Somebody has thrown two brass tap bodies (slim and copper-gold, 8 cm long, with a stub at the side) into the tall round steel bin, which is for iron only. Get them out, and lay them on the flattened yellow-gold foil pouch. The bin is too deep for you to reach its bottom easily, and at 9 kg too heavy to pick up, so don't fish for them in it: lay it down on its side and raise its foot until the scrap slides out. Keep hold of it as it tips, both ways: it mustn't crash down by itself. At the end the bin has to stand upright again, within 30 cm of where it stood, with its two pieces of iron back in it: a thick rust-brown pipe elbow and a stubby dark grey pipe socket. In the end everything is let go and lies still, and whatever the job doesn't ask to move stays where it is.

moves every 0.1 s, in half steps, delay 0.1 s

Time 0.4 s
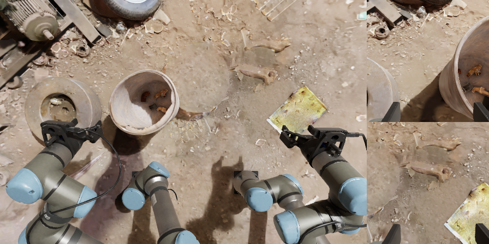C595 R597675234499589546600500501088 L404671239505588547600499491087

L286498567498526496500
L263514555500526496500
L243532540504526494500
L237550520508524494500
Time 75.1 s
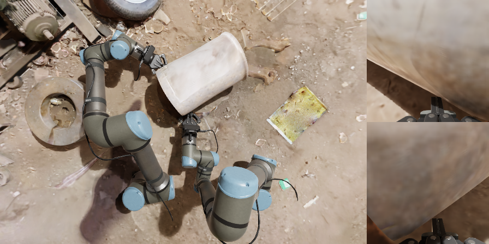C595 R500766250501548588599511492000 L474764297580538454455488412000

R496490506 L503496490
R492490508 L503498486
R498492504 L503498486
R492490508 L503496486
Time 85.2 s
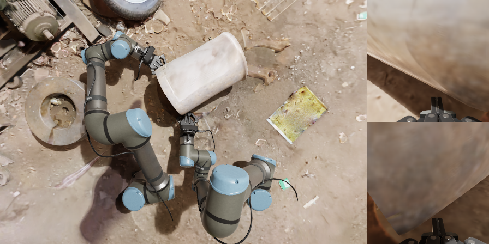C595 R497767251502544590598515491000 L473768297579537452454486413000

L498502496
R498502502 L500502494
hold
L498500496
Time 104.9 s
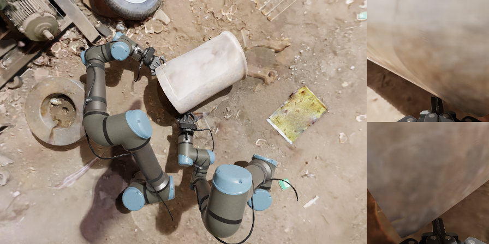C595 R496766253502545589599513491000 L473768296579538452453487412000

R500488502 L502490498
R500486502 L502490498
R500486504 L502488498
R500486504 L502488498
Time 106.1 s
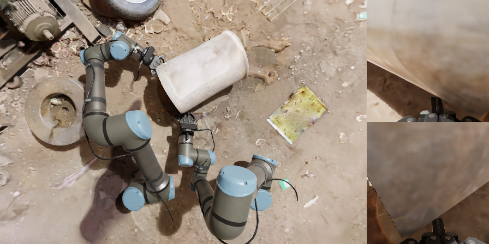C595 R497764253502545589599514490000 L473765296579538452453487412000

R500484504 L504488498
R500486502 L504488498
R500486502 L504488498
R500486502 L504488498
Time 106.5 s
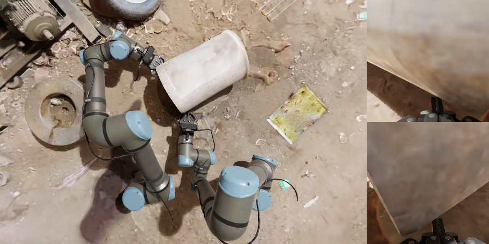C595 R497763253502545589599514490000 L473764296579538452453487412000

R500486504 L504488498
R500486504 L504488498
R500500500500500500500 L500500500
R500500500
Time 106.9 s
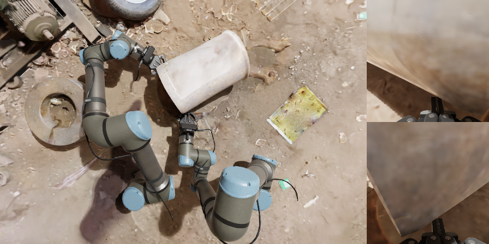C595 R497762253502545589599513491000 L473764296579538452453487412000

R498512498 L500504498
R498518500 L498514496
R496522500 L496524496
R494522502 L496528494
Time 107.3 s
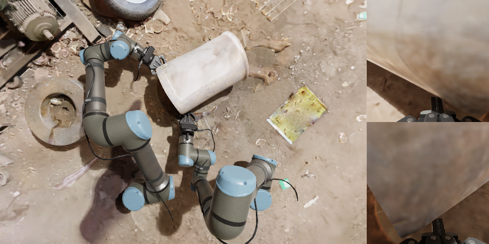C595 R497766252502546589599513491000 L473766296579538452453487412000

R494522502 L496528494
R490532501 L496534492
R498520498 L494542492
R498512498 L494524496
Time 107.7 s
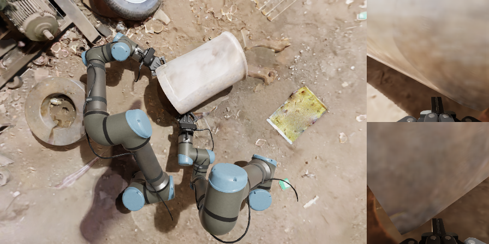C595 R496769252502545589599514490000 L473770295579538452453487413000

L496514498
L498508498
L498506500
L498506500
L498506500
L498504500
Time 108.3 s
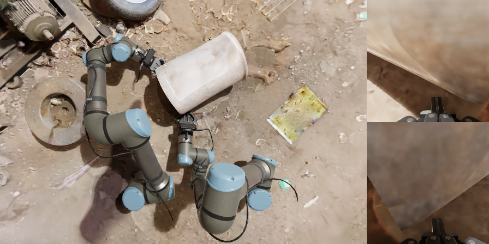C595 R496770252502545589599514490000 L472772295579537452453487413000

hold
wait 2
R502498496500494498500
R504496492500488498500 L500498500
R505496490500478496500 L500496502
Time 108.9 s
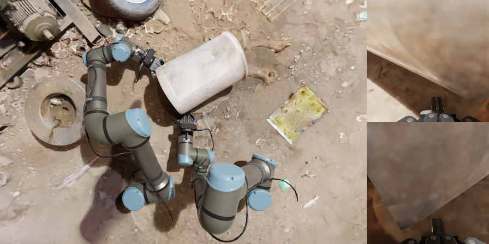C595 R496770252500545589599513494000 L472772295579538452453487413000

R503496490500476496500 L500496502
R502498494500482496500 L500496502
R502496496500480496500 L502496500
R502496496500478496500 L502496502
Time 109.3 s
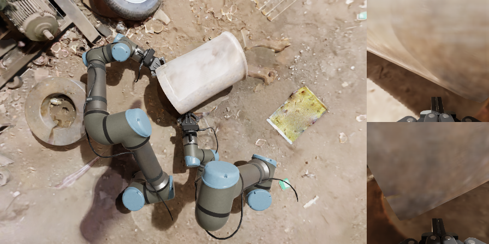C595 R496769250490545589599511505000 L472772295579538452453487413000

R504496496500478496500 L502496500
R502496496500476496500 L502496502
R502496498500470494500 L502494500
R502496498502464492500 L502492502
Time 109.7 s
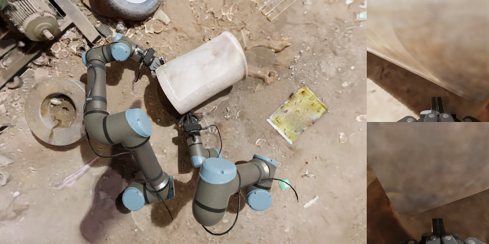C595 R496768249478545586598508521000 L472771296579538452453487413000

R500496500502466494500 L502494502
R500498502500466494500 L502492504
R498498502500466494500 L504494502
R500498502500478496500 L504496500
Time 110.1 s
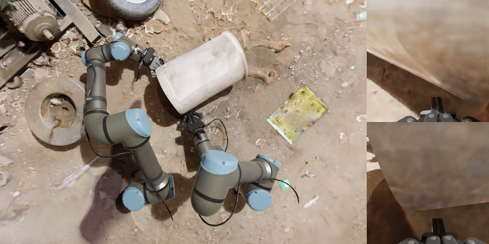C595 R496768249459546579590503544000 L472770296579538452453487413000

R498498502502482496500 L504496500
R498498504500484496500 L502496500
R498498506500482498500 L502494500
R498498506500486498500 L502494502
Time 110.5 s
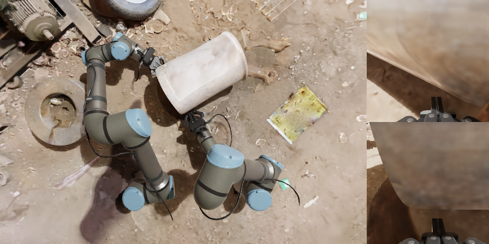C595 R496768249453547574585501553000 L472770296579538452453487413000

R498496506502486498500 L502494502
R498498506502488498500 L502496502
R498496506500490500500
R498498506500492500500 L502498500
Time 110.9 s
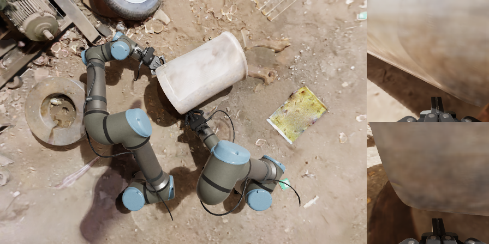C595 R495768250446547570579500561000 L472769297579538452453487413000

R500498504
R498496504
hold
hold
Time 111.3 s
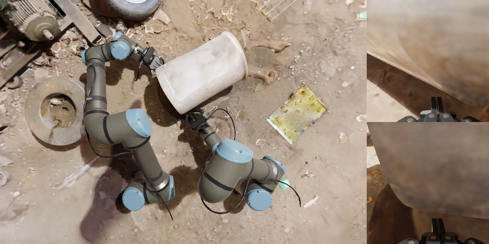C595 R495768251445547569578500563000 L472769297579537452453487413000

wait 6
R500498502 L502498498
R500498502 L502496496
R498496504 L502494496
R498498504 L502494496
R498496504 L502496496
L502498496
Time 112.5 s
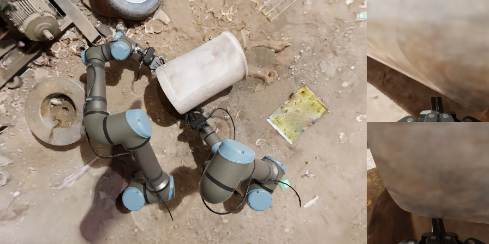C595 R495767251445547569578500563000 L473768296579537452453487413000

R498496502 L500498498
L500498498
L500496498
R500498502
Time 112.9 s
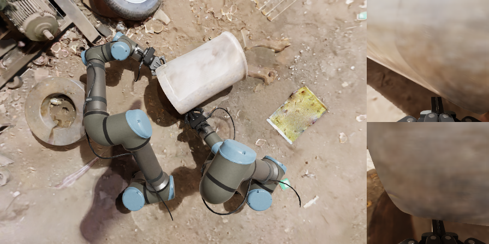C595 R495767252445547569578500563000 L473768296579537452453487413000

hold
R500496502 L500498498
R500496502 L502498498
R500494502
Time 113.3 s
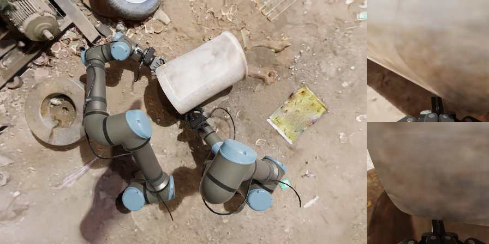C595 R495767252445548569578499563000 L473768296579538452453487413000

R500494502
R498494502
R498494502 L502498500
R498494502
